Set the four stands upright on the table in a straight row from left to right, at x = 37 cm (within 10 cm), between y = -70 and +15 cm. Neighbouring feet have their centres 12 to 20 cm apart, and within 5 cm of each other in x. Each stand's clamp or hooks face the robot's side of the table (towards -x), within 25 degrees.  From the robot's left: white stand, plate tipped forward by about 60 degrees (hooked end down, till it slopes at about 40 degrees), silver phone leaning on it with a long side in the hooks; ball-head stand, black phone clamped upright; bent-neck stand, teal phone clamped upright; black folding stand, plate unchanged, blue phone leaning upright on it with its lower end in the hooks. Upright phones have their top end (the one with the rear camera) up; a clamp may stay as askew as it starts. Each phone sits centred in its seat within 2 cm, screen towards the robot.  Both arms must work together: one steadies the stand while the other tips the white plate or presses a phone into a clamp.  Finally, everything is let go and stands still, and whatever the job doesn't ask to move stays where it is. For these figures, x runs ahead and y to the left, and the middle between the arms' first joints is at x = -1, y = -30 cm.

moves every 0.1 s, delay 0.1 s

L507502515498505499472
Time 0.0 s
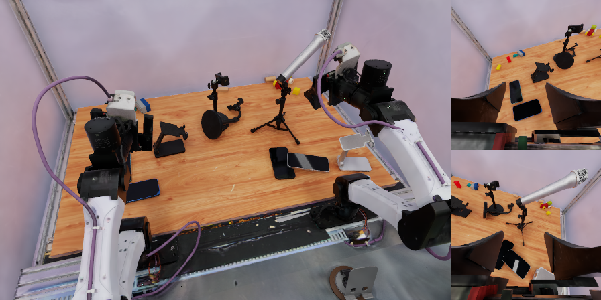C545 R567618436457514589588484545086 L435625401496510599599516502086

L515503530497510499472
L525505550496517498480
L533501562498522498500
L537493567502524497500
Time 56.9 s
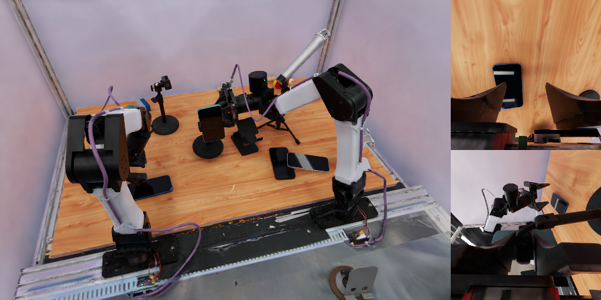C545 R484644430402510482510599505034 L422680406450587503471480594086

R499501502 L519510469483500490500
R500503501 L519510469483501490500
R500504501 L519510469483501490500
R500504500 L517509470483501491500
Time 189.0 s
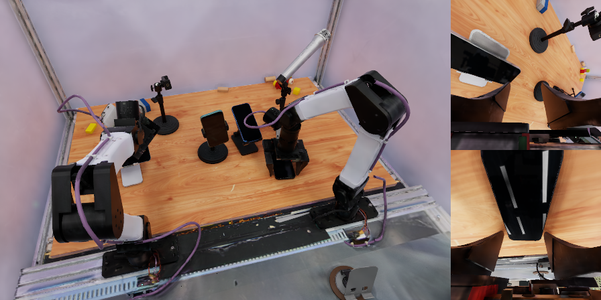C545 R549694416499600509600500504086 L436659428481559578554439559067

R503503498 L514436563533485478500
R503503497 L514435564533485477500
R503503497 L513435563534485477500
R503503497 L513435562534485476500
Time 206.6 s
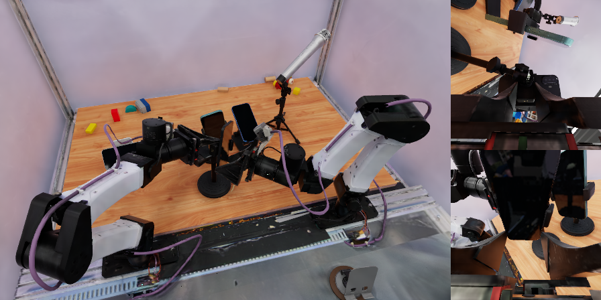C545 R496653394411493545540534585072 L492645402573530562515405528035

R552513574497541498490 L503523479492507503490
R547511567497538498490 L503524478492508503490
R543509562497536499490 L503523478492508503490
R541507557496541497490 L503523479493508503490
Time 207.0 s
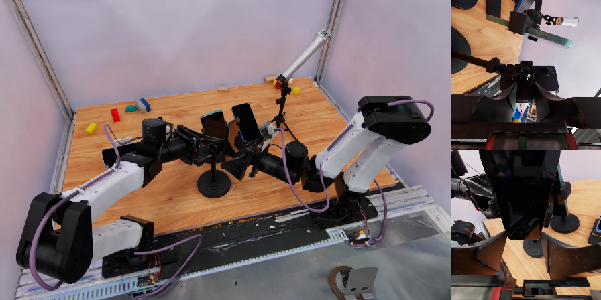C545 R500656399414494550546533583072 L492645402572530562514405528035

R541508556496548495490 L503523478493508503490
R541508556495554493490 L503523478493508503490
R543508556495559491490 L503523478493508503490
R544509555495562490490 L503523478493508503490
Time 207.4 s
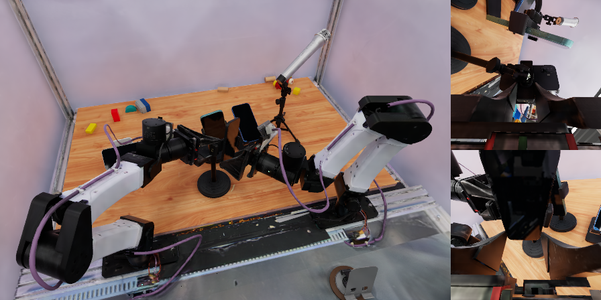C545 R499656400418497556552533578072 L492645402572530562514405528035

R545509554495565488490 L503523479493508503490
R546509553496561489490 L503523478493508503490
R548509552497557490490 L503523478493508503490
R539507538499546492490 L503520482494507503490
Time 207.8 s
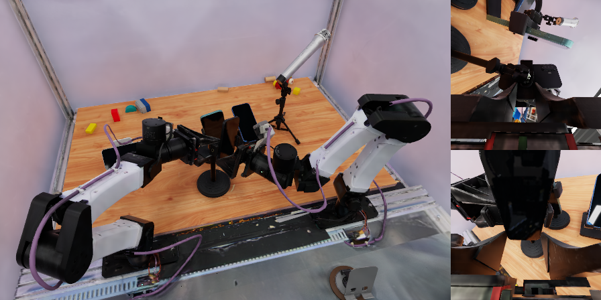C545 R498655401426502568564534569072 L492645402572530563514405528036

R529504525500535493490 L503516484495506502490
R519502514501524495490 L504512486496505502490
R509501505501514496490 L503509490497503501490
R500500497501506497490 L502505494498501501490
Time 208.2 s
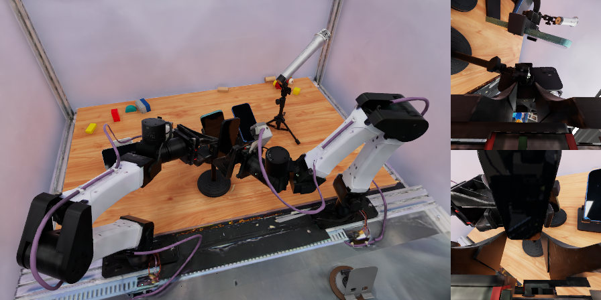C545 R496654398430504572568535564072 L492645402573529562515405527035

R493500491501501497490 L500502498500500500490
R495501495501502497490 L500502498
R496501496501502497490 L500502499
R496501496501501497490 L500502499
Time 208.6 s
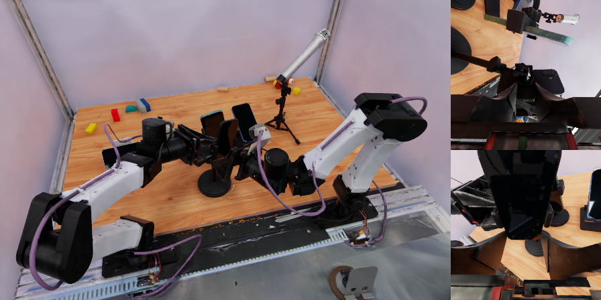C545 R496654397431503573569534564072 L492645402573529562516405526035

R496501497501501497490 L500502499
R496501497501501497490 L500502499
R496501496501501497490 L500502499
R496501497 L500502499
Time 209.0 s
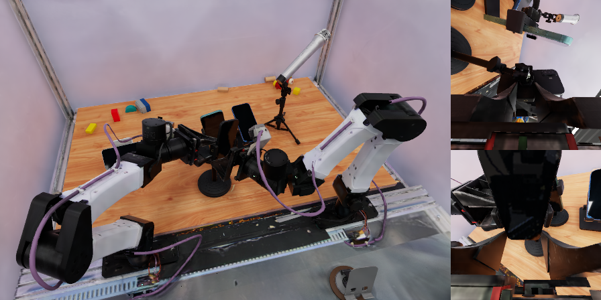C545 R496654397432504574570534563072 L492645402573529561516405526035

R496501497 L500502499
R496500497500498498490 L500502499
R496500497500497498490 L500502499
R497500497501497498490 L500502499
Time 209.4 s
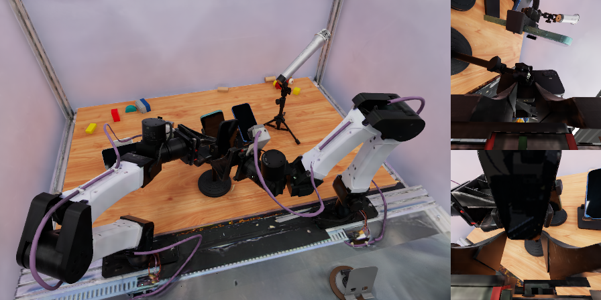C545 R496654397434504575572534561072 L492645402573529562516405526035

R497501497501497499490 L500502498
R497500497501497499490 L500502498
R497500497501497499490 L501502498
R497500497501497499490 L500502498
R497500497501497499490 L500502498
R497500497501497499490 L500502498
R497500497501497499490 L500502498
R498501498500497499515 L501502498
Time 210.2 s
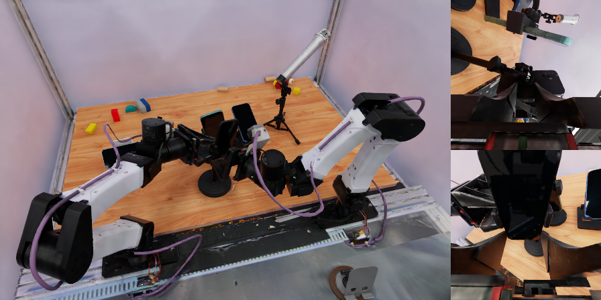C545 R496654398434504575572533561072 L492645402573529562516405526035

R499501498500497499515 L501502498
R499501498500497500514 L500502498
R500505495499496499500 L499503500498498500490
R505505488498496500500 L499503501498498499490
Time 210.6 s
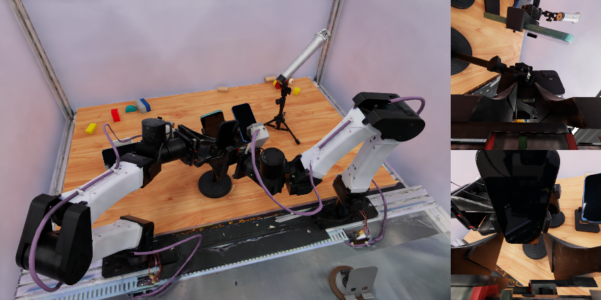C545 R495653399435503576573530561085 L492645401574529561517405526035

R511505481497496501500 L499503501498498499490
R518505475497496501500 L499503501498498500490
R524506471497497501500 L499503502
R526510469497497499500 L499503503
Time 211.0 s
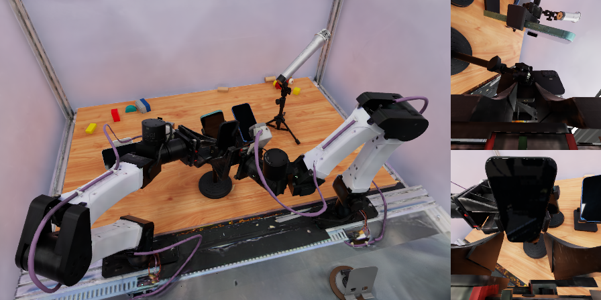C545 R498649395435501576572533561085 L492645400574529560516405526035

R527517469498497496500 L498502503499497500490
R525524472499496493500 L498492504
R524527476500496492500 L498481504500498500490
R518528484500497492500 L490474502501500500490
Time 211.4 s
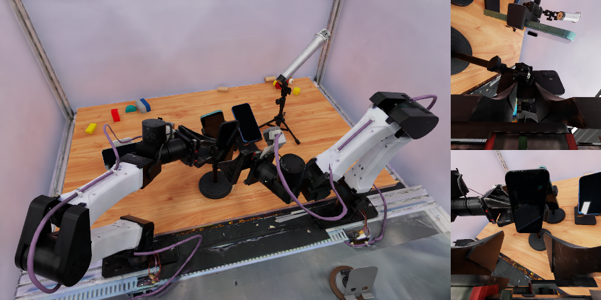C545 R503646388435500576571537560085 L492645400574530560516405527035

R513528489500497492500 L482466500502502500490
R509527492501496492500 L468468493503506499490
R507526492501495492500 L455469489505508498490
R505525491501494493500 L449470490508510497490
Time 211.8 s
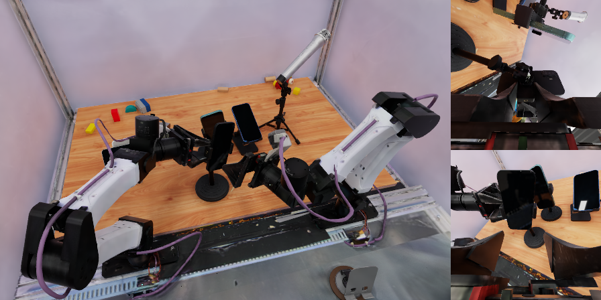C545 R505647387438501578573537558085 L485644398576535555518408534035

R505525491501493493500 L450471491511512498490
R504522492501494493500 L457471499513514499490
R501515494501495495500 L461470507516515500490
R499507495500496497500 L464472519518514501490
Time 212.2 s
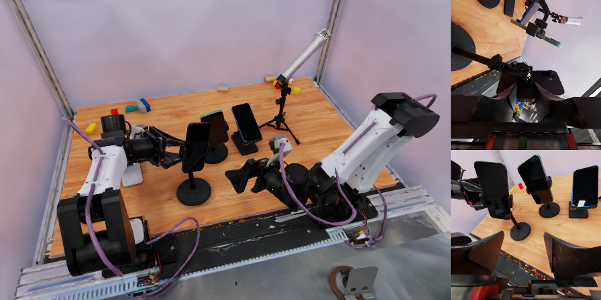C545 R507652385435503576573533560085 L469643397581535548516410540035

R499503497 L463474528520512502490
L467476535522510504490
L470477540523508505490
L476477544524506505490
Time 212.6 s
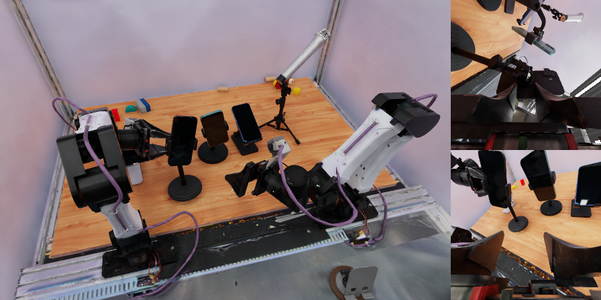C545 R507653384433505574571532563085 L461642405586533538517410540035

L479477547523503504490
L481477551521502504490
L483476554520501503490
L484476554520501503490
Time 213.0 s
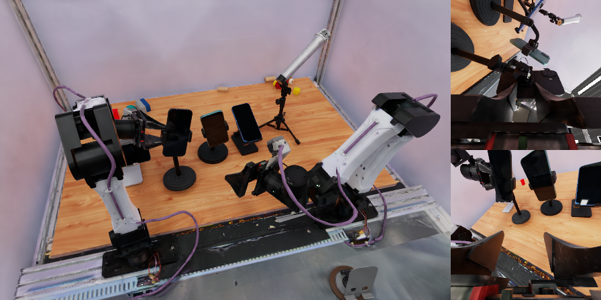C545 R507653384433505574571532563085 L457643415587533536519409537035

L485476551520501503490
L486476539519500503490
L488476529519499503490
L490476520518499503490
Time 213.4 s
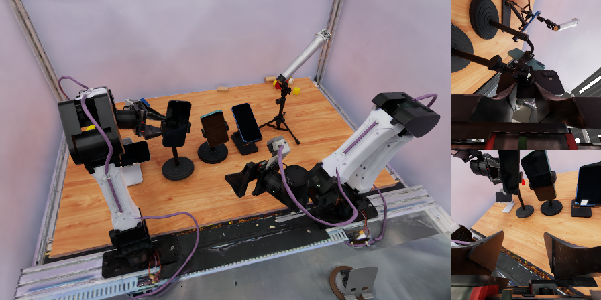C545 R507653384433505574571532563085 L456643423588532535520408535035

L490476518518499503490
L491476518518499503490
L491476518518499503490
L491476517517499502490
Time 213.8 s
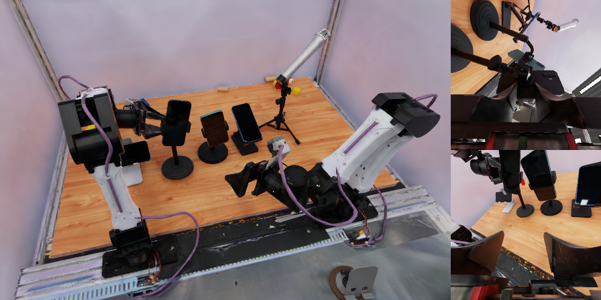C545 R507653384433505574571532563085 L456643424588533535521408534035

L493476514515499501490
L495480509511499499490
L497485504507500498490
L501488499504501497490
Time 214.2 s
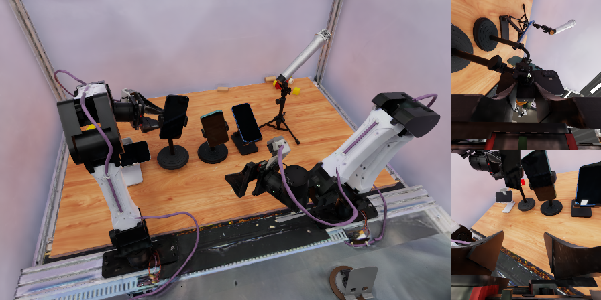C545 R507653384433505574571532563085 L453640428586532540525406524035

L503488498503501497490
L503491497502501496490
L503493497501501497490
L502495497
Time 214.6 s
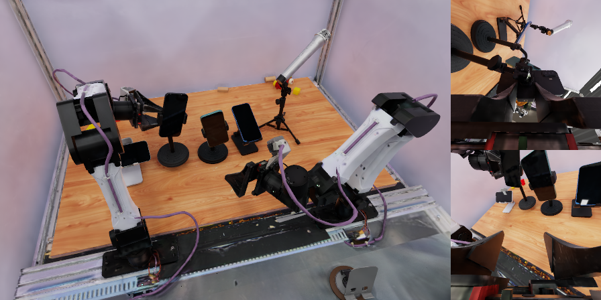C545 R507653384433505574571532563085 L454639429586530540523405522035

L502496497
L501498497
L501499498
hold
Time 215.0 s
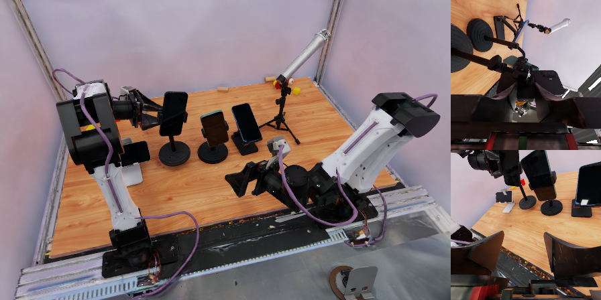C545 R507653384433505574571532563085 L454637428587529540521405521035

hold
L500502500
L500502500
L500502500
L500502500
L500502500
L500502500
L500502500
L500509501499500501490
L500514501498499502490
L499518501497499502490
L500518501497499502490
L500519501497499502490
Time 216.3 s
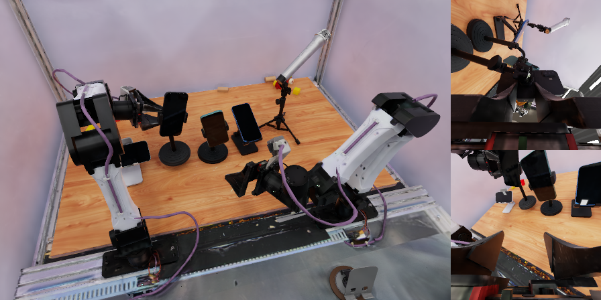C545 R507653384433505574571532562085 L454638428587528540522405521035

L499521501497499502490
L500521501496499502490
L500522501496499502490
L499523501496499502490
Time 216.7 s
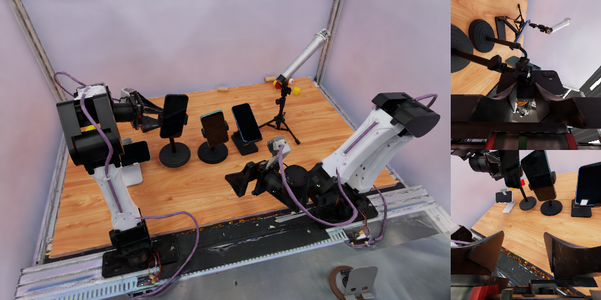C545 R507653384433505574571532562085 L454639428587528540522404520035

L499523501496499502490
L499521502496499502490
L499519502496499502490
L499518502496499502490
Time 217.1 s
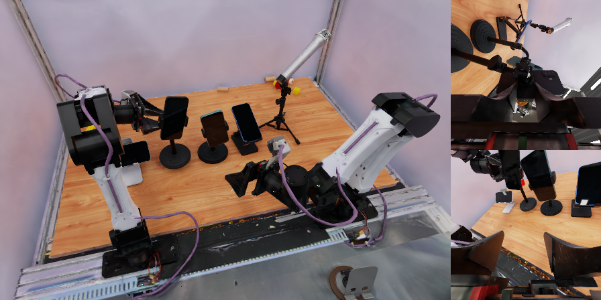C545 R507653384433505574571532562085 L454641428587528541522404519035

L499518501495499502490
L500518501495499502490
L500518501495499502490
L500516501495499502490
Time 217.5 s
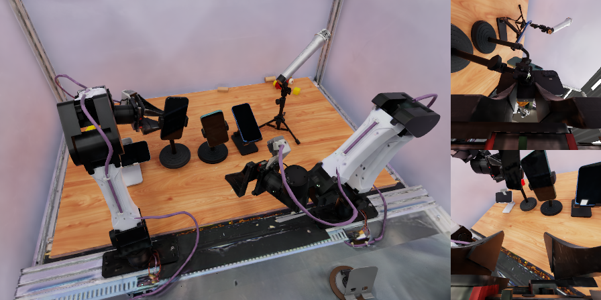C545 R507653384433505574571532562085 L454642428587528541522404520035

L499513502496499502490
L499510503497499502490
L499507502
L500504500
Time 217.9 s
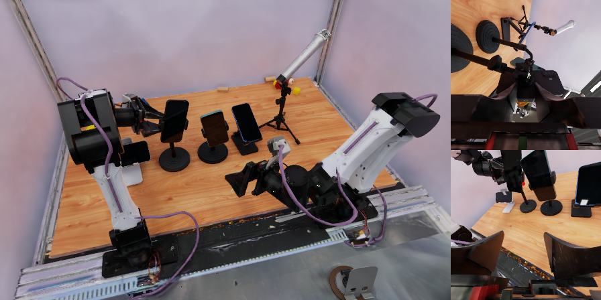C545 R507653384433505574571532562085 L454645428586530541523405523035

L500503500
L500503499
L500502499
L500502499
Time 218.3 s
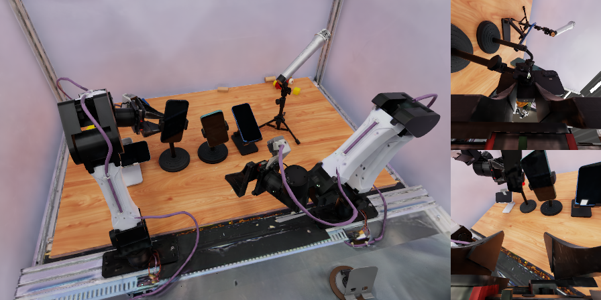C545 R507653384433505574571532562085 L454645428586530541523405523035

L500502499
L500502499
L500502499
L500502499
L500502499
L500502499
L500501499499500501531
L500501500499500501531
L500501500499500500530
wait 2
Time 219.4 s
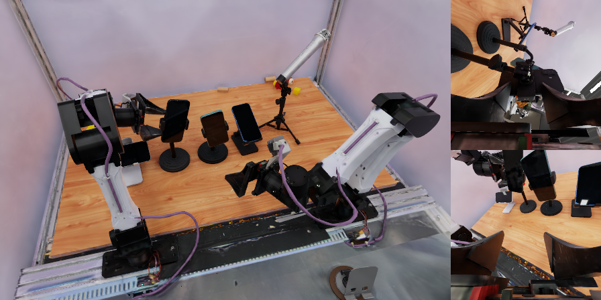C545 R507653384433505574571532562085 L454645428586530541523405523065

hold
L492497496
L484495492
L476491489
L470489488
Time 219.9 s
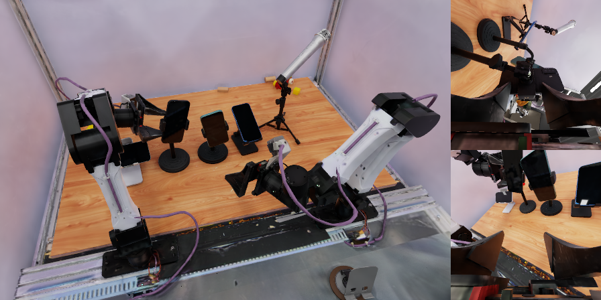C545 R507653384433505574571532562085 L452644427586531540523406524065

L471488487
L476488486
L485491490
L491494494
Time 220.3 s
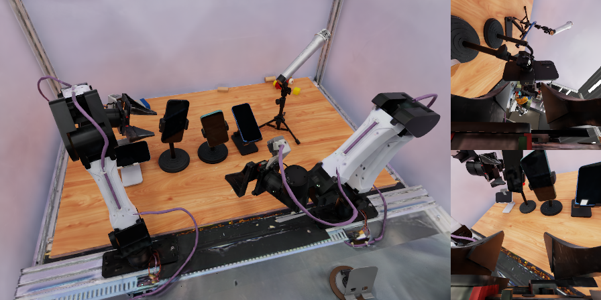C545 R507653384433505574571532562085 L444642424586531541522406524065

L496496497
L496497501
L495498503
L494498504
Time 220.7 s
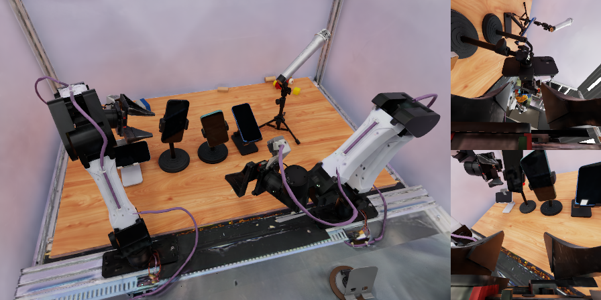C545 R507653384433505574571532562085 L444641422587530539522405524065

L494499503
L496500502
L498500500
hold
